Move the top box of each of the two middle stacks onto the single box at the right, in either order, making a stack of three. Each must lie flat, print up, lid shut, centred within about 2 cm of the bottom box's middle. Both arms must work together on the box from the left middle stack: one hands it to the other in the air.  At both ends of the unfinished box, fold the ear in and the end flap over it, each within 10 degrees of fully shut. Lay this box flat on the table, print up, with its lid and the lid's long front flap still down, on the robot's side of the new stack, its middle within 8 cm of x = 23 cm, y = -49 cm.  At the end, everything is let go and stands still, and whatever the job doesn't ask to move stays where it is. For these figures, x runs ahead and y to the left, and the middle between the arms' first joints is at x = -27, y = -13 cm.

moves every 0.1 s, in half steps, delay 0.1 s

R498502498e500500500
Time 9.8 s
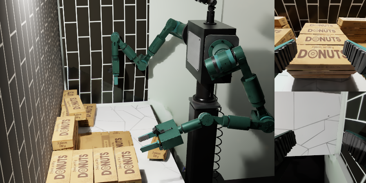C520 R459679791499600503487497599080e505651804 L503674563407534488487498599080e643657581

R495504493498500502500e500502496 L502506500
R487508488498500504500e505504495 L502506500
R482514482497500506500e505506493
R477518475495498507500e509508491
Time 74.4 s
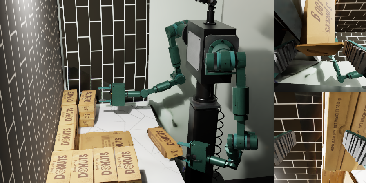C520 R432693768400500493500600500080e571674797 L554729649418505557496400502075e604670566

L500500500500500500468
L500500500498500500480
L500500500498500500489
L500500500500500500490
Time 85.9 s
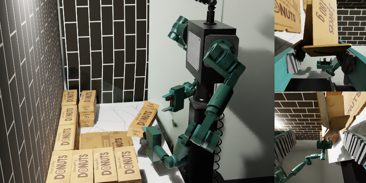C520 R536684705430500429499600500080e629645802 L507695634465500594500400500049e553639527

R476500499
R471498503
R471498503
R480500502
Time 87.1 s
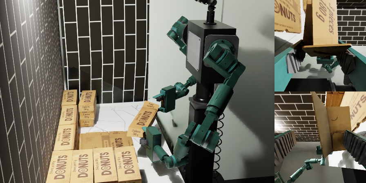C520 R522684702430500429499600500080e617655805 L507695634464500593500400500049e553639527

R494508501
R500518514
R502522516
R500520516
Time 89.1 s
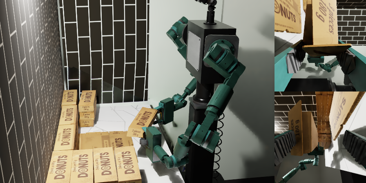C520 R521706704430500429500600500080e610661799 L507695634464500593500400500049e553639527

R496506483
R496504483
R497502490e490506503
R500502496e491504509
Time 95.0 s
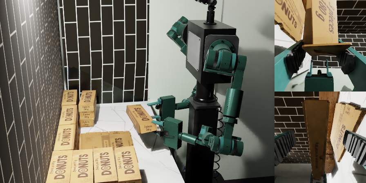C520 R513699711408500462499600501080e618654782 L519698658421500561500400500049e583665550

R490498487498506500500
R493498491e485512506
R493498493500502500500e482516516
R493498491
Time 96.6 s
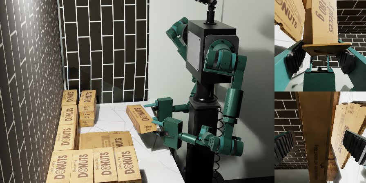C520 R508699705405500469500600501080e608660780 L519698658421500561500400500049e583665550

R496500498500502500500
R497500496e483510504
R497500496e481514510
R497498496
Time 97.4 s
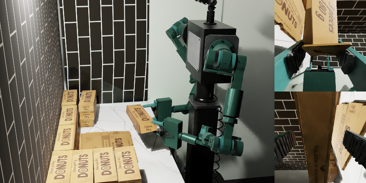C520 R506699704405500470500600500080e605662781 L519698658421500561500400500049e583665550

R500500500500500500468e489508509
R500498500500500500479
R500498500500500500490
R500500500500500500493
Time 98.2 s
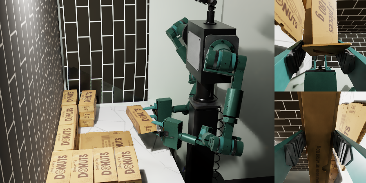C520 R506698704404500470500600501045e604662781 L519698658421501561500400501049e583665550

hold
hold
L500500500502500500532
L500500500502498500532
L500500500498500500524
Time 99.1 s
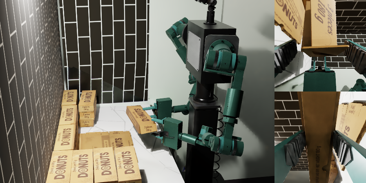C520 R506699704405500470500600501045e604663781 L519698657420500560500400501080e584665550

hold
R500500500500500500490 L525500481
L547500461
R500500500500500500504 L545500463
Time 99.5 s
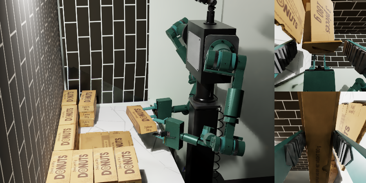C520 R506699704405500470500600501045e604663781 L521698656420500560500400500080e585665549

L520500454500504500500
L503500444500506500500
R500498500500500500490 L498500453500506500500
L492500463
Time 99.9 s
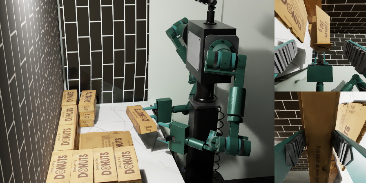C520 R506699704405500470500600501045e604663781 L527698646422501562499400500080e587660540

R500500500500500500504 L488500470500504502500
L489500474
L493500479500504500500
R500500500500500500490 L494500483
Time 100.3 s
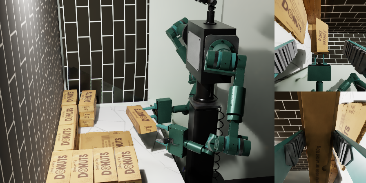C520 R506699704405500470500600501045e604663781 L525698638424500565500400499080e585656534

L494498487
R500500500500500500504 L495500489
L495500491500502500500
L497500492
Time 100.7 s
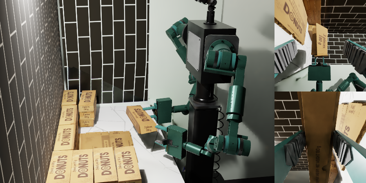C520 R506699704405500470500600501045e604663781 L523698636424500565500400499080e584654532

R500500500500500500490 L497500490
L497500492500502502500
R500500500500500500504 L499500496
hold
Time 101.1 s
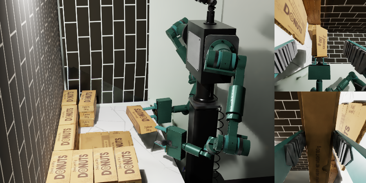C520 R506699704405500470500600501045e604663781 L523698634426500567500400499080e583653530

hold
R500500500500500500490
L472494515
R500500500500500500504 L446490528
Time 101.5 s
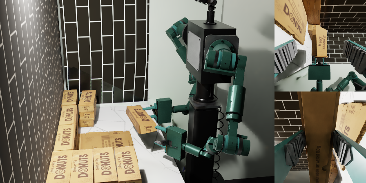C520 R506699704405500470500600501045e604663781 L522698634426500567500400500080e582653531

L450490528
L457494535
R500500500500500500490 L456498543
L471496539
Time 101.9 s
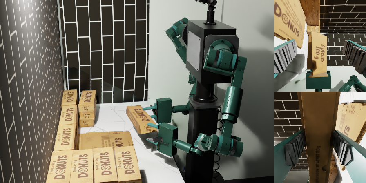C520 R506699704405500470500600501045e604663781 L512696641426500567501400500080e577655534

R500500500500500500504 L488494529
L496488514
L500484502
R500500500500500500490 L503486488
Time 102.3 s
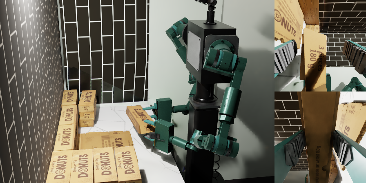C520 R506699704405500470500600501045e604663781 L509694646426499567501400500080e575657537

L507486479
R500500500500500500504 L509476473
L513466473
L517456480
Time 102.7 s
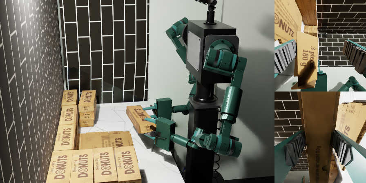C520 R506699704405500470500600501045e604663781 L510689642426499567501400499080e576654533

R500500500500500500490 L522448487
L542472487
R500500500500500500504 L562496487
L541502495
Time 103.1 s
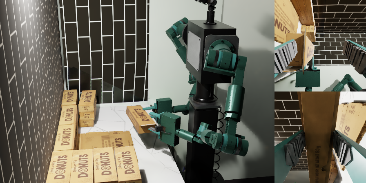C520 R506699704405500470500600501045e604663781 L517681639426499567501400499080e581650527

L537512507
R500500500500500500490 L555520515
L561524515
R500500500500500500504 L545520530
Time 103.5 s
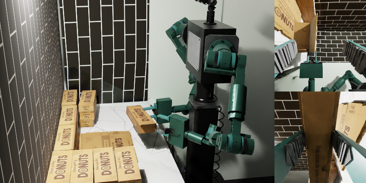C520 R506699704405500470500600501045e604663781 L528685639426499567501400500080e586652528

L533516544
L507508539e514524530
R500500500500500500490 L486502529e504516521
L464500512
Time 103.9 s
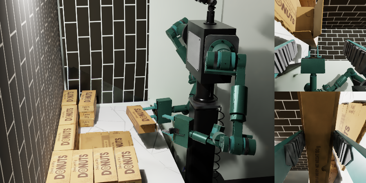C520 R506699704405500470500600501045e604663781 L532688647426500567501400500080e589656534

R500500500500500500504 L446500495
L440498499
L443498505
R500500500500500500490 L456498513
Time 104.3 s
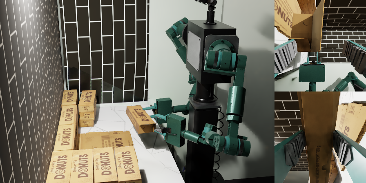C520 R506699704404500470500600501045e604663781 L522688648426499567501400500080e584657535

L469500520
R500500500500500500504 L487522494
L502546466
L504538468
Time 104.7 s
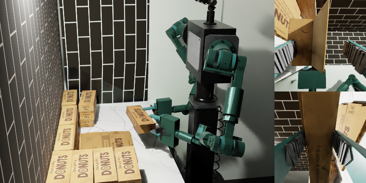C520 R506699704404500470500600501045e604663781 L516689650426499567501400499080e580658537

R500500500500500500490 L504542480
L506552485
R500500500500500500504 L502550498
L497546512
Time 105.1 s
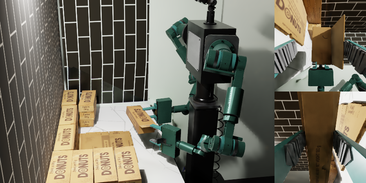C520 R506699704404501470500600501045e604663781 L517702643425500567500400500080e580659538

L493538521
R500500500500500500490 L495534526
L495522528
R500500500500500500504 L494510530
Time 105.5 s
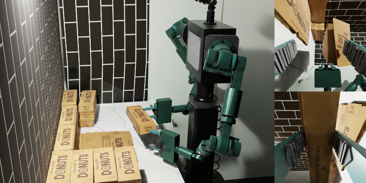C520 R506699704404501470500600501045e604663781 L516710647426500567501400501080e579663545

L496504518
L500502504
R500500500498500500490 L513494477
L521486458
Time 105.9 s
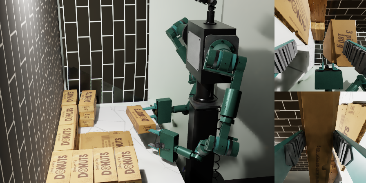C520 R506699704404500471500600501045e604663781 L516710650426499567501400499080e579664548

R500500500500500500504 L519488462
L518490472
L517488476
R500500500500500500490 L514490482
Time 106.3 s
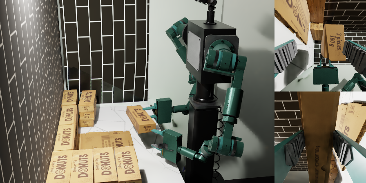C520 R506699704404500470500600500045e604663781 L519707643426499567501400499080e581661541

L510492485
R500500500500500500504 L507494489
L507496491
L507496493
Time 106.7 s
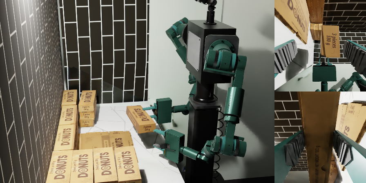C520 R506699704404500470500600500045e604663781 L522706640426499567501400500080e582659538

R500500500500500500490 L505496493
L505496493
R500500500500500500504 L505496493
L504496497
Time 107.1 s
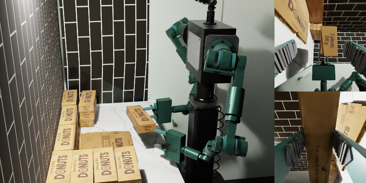C520 R506699704404500470500600500045e604663781 L523705638426499567501400500080e583658537

L502500498
R500500500500500500490
hold
R500500500500500500504
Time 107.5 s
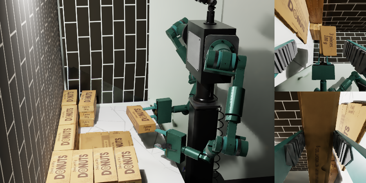C520 R506699704404500470500600500045e604663781 L523704638426499567501400499080e583658536

R496504503e500500500
R480512512502500496500e498502502
R462524528503502492490e495504507
R447536542503504490490e491508511
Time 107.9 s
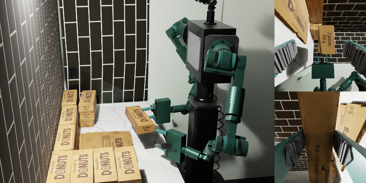C520 R505700704405502470501600501045e604663782 L523704638426499567501400499080e583658536

R433542556504504486504e490508513
R423544571504504484500e490508517
R419546585504506482500e487510521
R413542600504508482490e485512522
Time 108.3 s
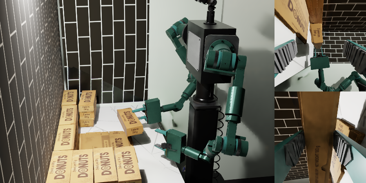C520 R491708716404511473511599503045e602664784 L523704638426499567501400499080e583658536

R414532610502508482490e485512522
R419524617504508482504e485512524
R427516620504510482500e483512524
R433506623504512484500e481510524
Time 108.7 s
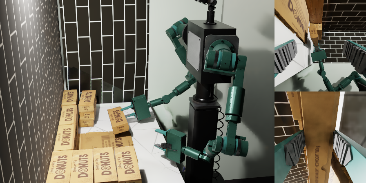C520 R472715739405525479525597504045e598667789 L523704638426499567501400499080e583658536

R443496618504510484490e483510524
R454490611502510486490e483508522
R464486600501510488504e483508520
R471484585503510490500e486506518
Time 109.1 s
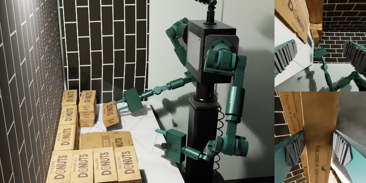C520 R459714767408537488537593503045e595669794 L523704638426499567501400499080e583658536

R482484566503508492500e488506515
R488488549503506494490e493504511
R493492527e495502507
R499496512500500498504e498500504
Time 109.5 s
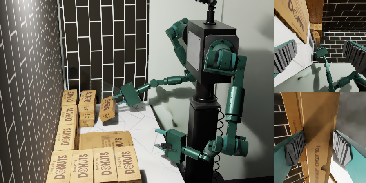C520 R455711779409541493541591503045e592670797 L523704638426499567501400499080e583658536

hold
hold
R500500500500500500490
hold
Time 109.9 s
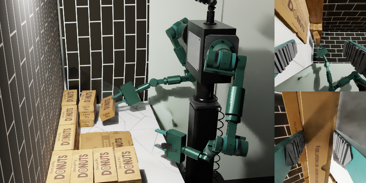C520 R454711781410542493542591503045e592670798 L523704638426499567501400499080e583658536

R500500500500500500504
hold
R498510500
R498518500500500500490
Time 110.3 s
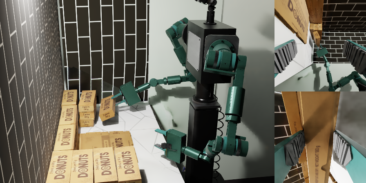C520 R454711781410542494542591503045e592670798 L523704638426499567501400499080e583658536

R498516500
R498516500500500500504
R498516500
R498512500
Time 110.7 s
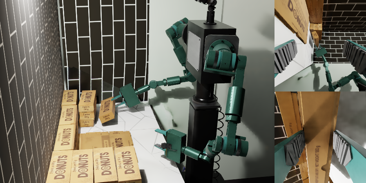C520 R454715781410542494542591503045e591671799 L523704638426499567501400499080e583658536

R496510500500500502490
R498510500
R500510500500500500504
R498510498
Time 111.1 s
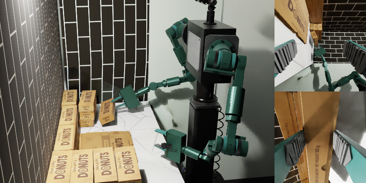C520 R454717781409542494542591503045e590671800 L523704638426499567501400499080e583658536

R498508498
R498506500500500500490
R498506500
R500504500500500500504
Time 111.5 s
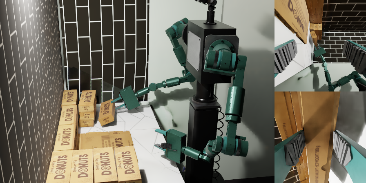C520 R453719781409542494542591503045e589671800 L523704638426499567501400499080e583658536

R500504500
R500506500
R500506500500500500490
R498504500
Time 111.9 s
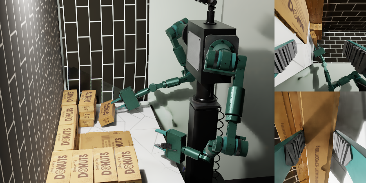C520 R453720781409542494542591503045e589671800 L523704638426499567501400499080e583658536

R498504500500500500504
R500504500
R500504500
R498504500500502500490
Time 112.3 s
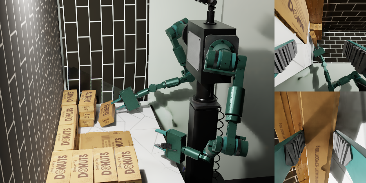C520 R453721781409542494542591504045e589671800 L523704638426499567501400499080e583658536

R498504500
R500504498500500500504
R500504500
R500502500500500500536
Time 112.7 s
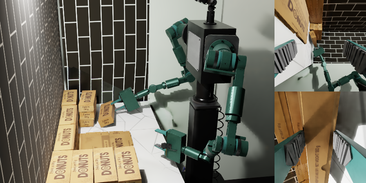C520 R453722781409542494542591503045e588671800 L523704638426499567501400499080e583658536

R500500500500500500535
R500500500500500500525
R500500500500500500514
hold
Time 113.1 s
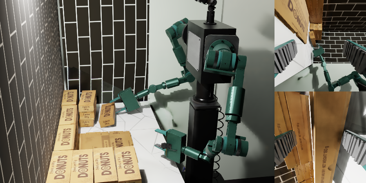C520 R453722781409542494542591503079e588671800 L523704638426499567501400499080e583658536

hold
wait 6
R512500501
R524500501
R528500501
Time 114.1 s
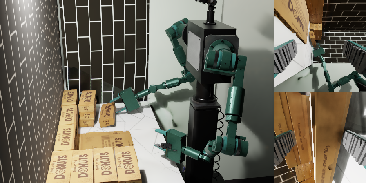C520 R454722781409542494541591504080e589671800 L523704638426499567501400499080e583658536

R528500503
R528500503
R528500503
R528502503
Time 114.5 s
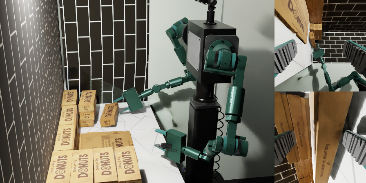C520 R460722782409542494541591504080e595669801 L523704638426499567501400499080e583658536

R524502501
R540460505
R556420507
R534450504
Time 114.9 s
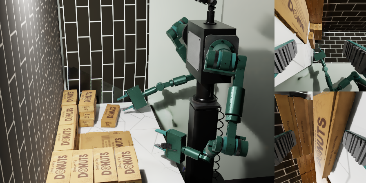C520 R468715782409541494541591503080e602666801 L523704638426499567501400499080e583658536

R510490501
hold
hold
hold
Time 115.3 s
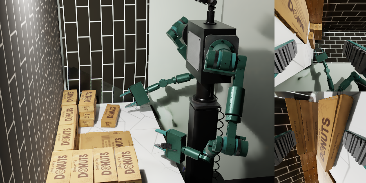C520 R471711782409542494541591503080e607664801 L523704638426499567501400499080e583658536

hold
hold
hold
hold
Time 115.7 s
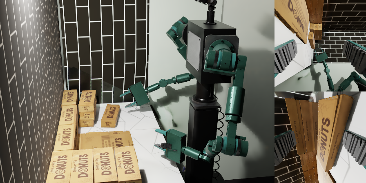C520 R471711782409542494541591503080e607664801 L523704638426499567501400499080e583658536

hold
hold
hold
hold
